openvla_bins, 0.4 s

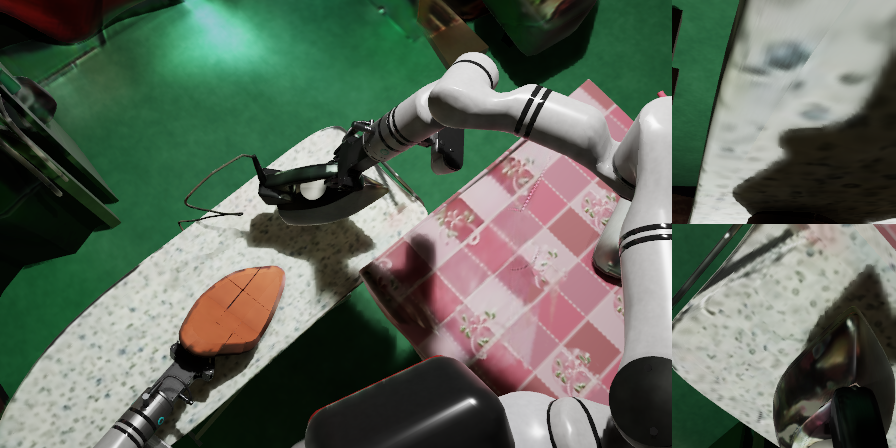R -4 -84 902, -48 23 84, -8 95 -31, 26. L -226 210 986, 46 -56 69, -86 -49 17, 0. Camera 1038, 0 -32 -95

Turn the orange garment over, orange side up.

128 128 128 128 128 128 0 110 154 118 120 124 129 0
